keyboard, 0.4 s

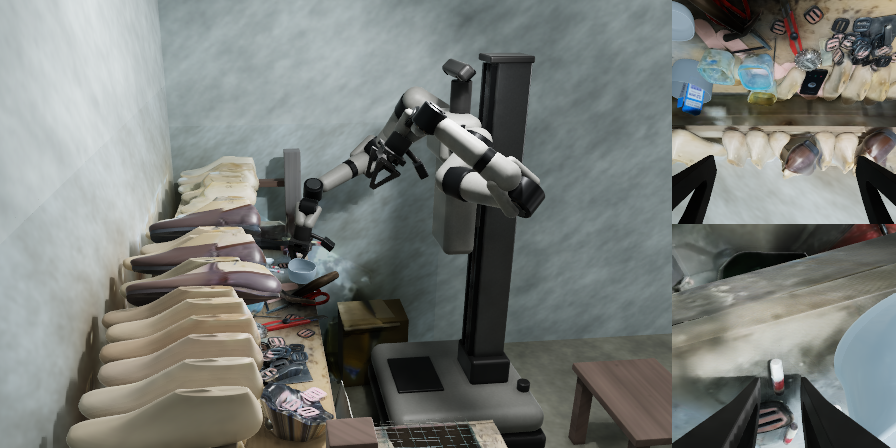R -127 842 1928, -19 98 -6, -14 -8 -99, 25. L 91 452 1574, -57 82 -2, 7 2 -100, 89. Camera 859, 0 34 94, 100 0 0

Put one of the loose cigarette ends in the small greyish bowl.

R> a1
